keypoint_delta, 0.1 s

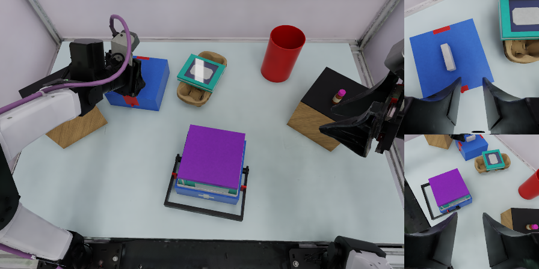R 218 372 218, -75 38 55, 59 0 81, 45. L -198 574 468, 36 55 75, 90 2 -44, 36. Camera 707, -1 89 45, 100 1 0

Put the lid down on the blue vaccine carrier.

R500500500497501496503501504 L497510537449481542448484510
